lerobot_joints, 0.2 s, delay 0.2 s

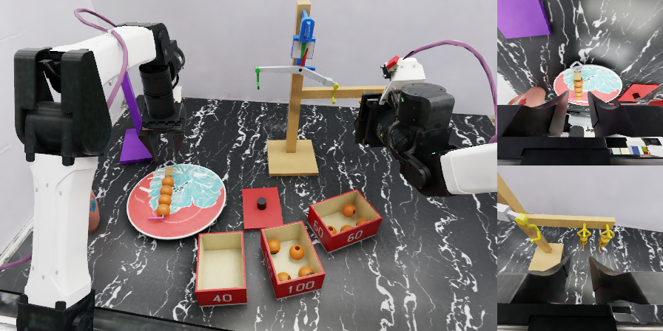R joints 23 98 51 36 11 2, 474 -139 164, 97 20 -17, 20 -98 2, 42. L joints -2 128 118 -80 -4 -15, 401 293 88, 0 5 -100, 23 -97 -5, 41. Camera -106 12 552, 72 13 -68, 16 -99 -2
{"right_j1.pos": 23.1, "right_j2.pos": 97.7, "right_j3.pos": 50.9, "right_j4.pos": 36.3, "right_j5.pos": 11.1, "right_j6.pos": 1.7, "right_grip.pos": 47, "left_j1.pos": -1.8, "left_j2.pos": 128.3, "left_j3.pos": 118.4, "left_j4.pos": -79.8, "left_j5.pos": -3.9, "left_j6.pos": -15.0, "left_grip.pos": 46}

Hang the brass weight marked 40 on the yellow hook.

{"right_j1.pos": 23.2, "right_j2.pos": 98.9, "right_j3.pos": 51.1, "right_j4.pos": 37.9, "right_j5.pos": 12.9, "right_j6.pos": 1.9, "right_grip.pos": 47, "left_j1.pos": -1.8, "left_j2.pos": 128.3, "left_j3.pos": 118.4, "left_j4.pos": -79.8, "left_j5.pos": -3.9, "left_j6.pos": -15.0, "left_grip.pos": 46}
